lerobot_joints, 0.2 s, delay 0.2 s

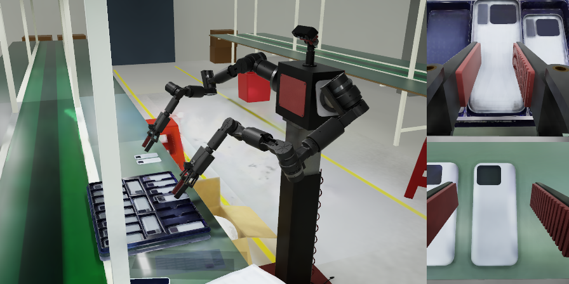R joints -91 41 104 -105 49 71 31, 645 -470 52, 58 0 -82, 0 -100 -1, 68. L joints 31 72 -31 -85 -22 81 -82, 641 181 84, 64 0 -77, 0 -100 0, 31. Camera 1025 1675 871, -32 -88 -34, -94 34 0
{"right_j1.pos": -90.8, "right_j2.pos": 41.4, "right_j3.pos": 104.4, "right_j4.pos": -104.7, "right_j5.pos": 48.6, "right_j6.pos": 71.0, "right_j7.pos": 31.0, "right_grip.pos": 79, "left_j1.pos": 30.7, "left_j2.pos": 72.0, "left_j3.pos": -30.7, "left_j4.pos": -84.6, "left_j5.pos": -22.1, "left_j6.pos": 81.5, "left_j7.pos": -81.7, "left_grip.pos": 37}

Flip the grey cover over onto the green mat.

{"right_j1.pos": -90.8, "right_j2.pos": 41.1, "right_j3.pos": 104.6, "right_j4.pos": -105.0, "right_j5.pos": 48.8, "right_j6.pos": 71.4, "right_j7.pos": 31.2, "right_grip.pos": 82, "left_j1.pos": 29.4, "left_j2.pos": 72.6, "left_j3.pos": -31.7, "left_j4.pos": -83.7, "left_j5.pos": -22.3, "left_j6.pos": 81.3, "left_j7.pos": -82.5, "left_grip.pos": 42}
